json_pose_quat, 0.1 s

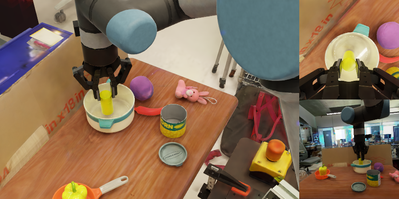R 647 -109 92, -1 0 -100, -67 -74 0, 27. Camera 205 379 730, 38 -59 -72, -84 -54 0
{"arm": {"position": [0.647, -0.109, 0.092], "rotation": [0.001, -0.934, 0.358, 0.003], "gripper": 0.027}}

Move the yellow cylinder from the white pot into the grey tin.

{"arm": {"position": [0.648, -0.110, 0.122], "rotation": [0.001, -0.934, 0.358, 0.000], "gripper": 0.000}}
